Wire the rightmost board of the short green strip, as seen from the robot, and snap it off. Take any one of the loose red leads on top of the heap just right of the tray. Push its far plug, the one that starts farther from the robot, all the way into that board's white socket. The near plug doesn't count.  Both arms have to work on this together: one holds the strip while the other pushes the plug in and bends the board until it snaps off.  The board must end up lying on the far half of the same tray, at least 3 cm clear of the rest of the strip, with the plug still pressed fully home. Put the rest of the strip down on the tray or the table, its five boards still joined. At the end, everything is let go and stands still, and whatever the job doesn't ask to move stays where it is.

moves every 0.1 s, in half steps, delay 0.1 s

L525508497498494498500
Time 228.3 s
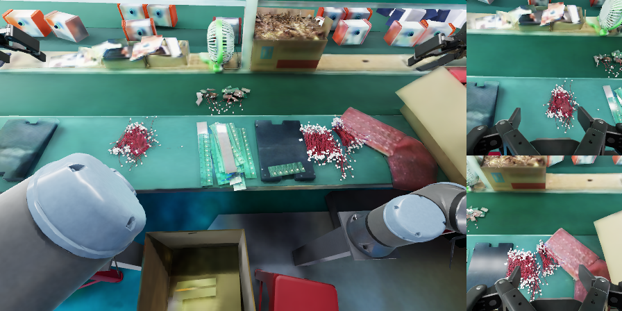C557 R636579381498588548600500504087 L369579372500588547600497505088

L547518494496488497500
L582530489495478495500
L609542487495472493500
L642552483493462491500
L666562478491456489500
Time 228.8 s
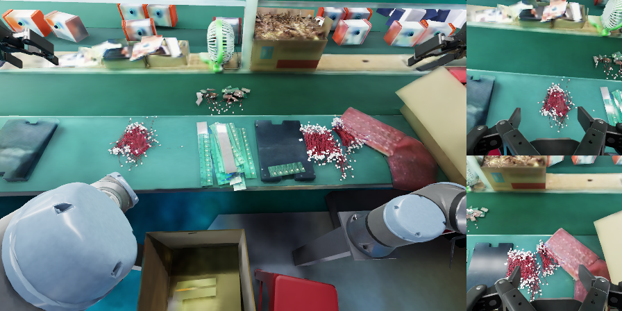C557 R636579381498588548600500504087 L377582371498589545599496513088

L685568477489450488500
L697572475490448486500
L703576473490446486500
L708576472490444486500
L710578472489444488500
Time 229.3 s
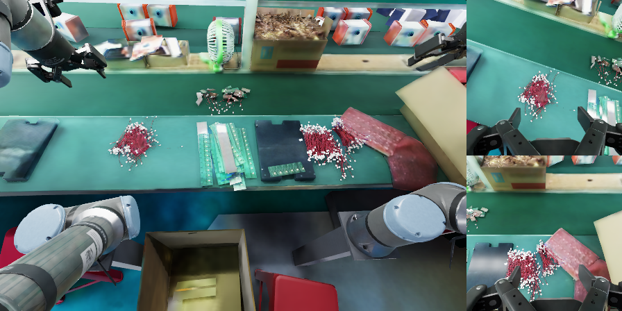C557 R636579381498588548600500504087 L405593368494592539592490538088

L712578470489444488500
L712578470489444488500
L712576472489444488500
L712576472490444486500
L712576472490444486500
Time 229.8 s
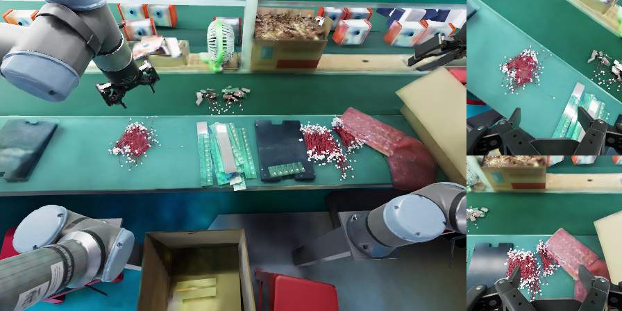C557 R636579381498588548600500504087 L436604365490595530576488563088

L714576471490446486500
L714576471490446486500
L714578471488446486500
L712578470488444486500
L714580471488444486500
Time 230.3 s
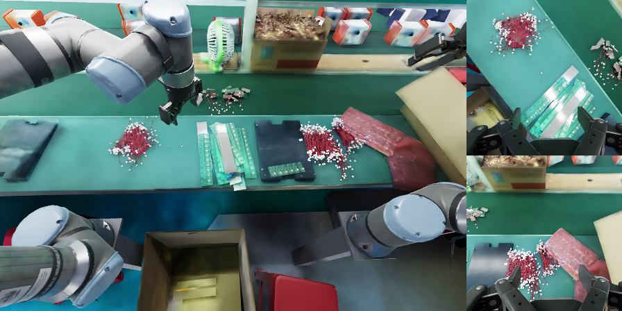C557 R636579381498588548600500504087 L468616361489597522554487583088

L714580471488444486500
L714580471487444488500
L714580471488444486500
R484526502498500500460 L714578471488444486500
R467552502496498499460 L714578471488444486500
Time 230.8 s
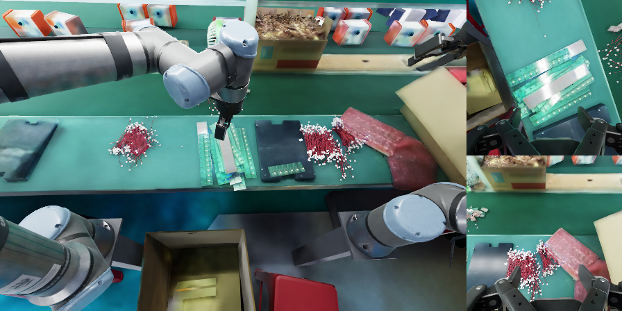C557 R636579381498588548600500504087 L500628357491599513527490596088

R451582503494498499460 L714578471488444486500
R439602504494496499490 L714580471488444486500
R431616503492496499467 L712582470488446486500
R427622502492496499483 L710584472487448488500
R425626502492496499493 L691590478489456488475
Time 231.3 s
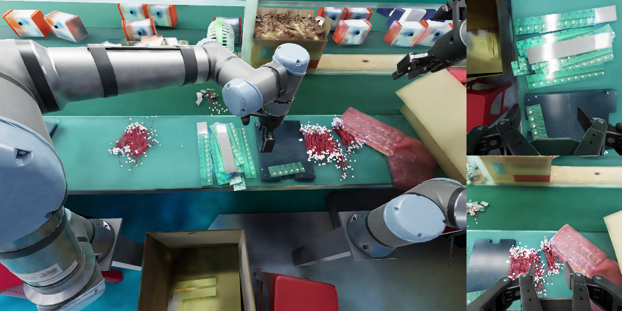C557 R629591381497589545600500506047 L532639353496600505498495600088

R425626504492496499493 L674596481491466491475
R425628504492496499500 L647604488495476495475
R425628504490496499500 L630610494497486495490
R429618502492496499500 L603602496498492498482
R435608503492496499500 L585590500
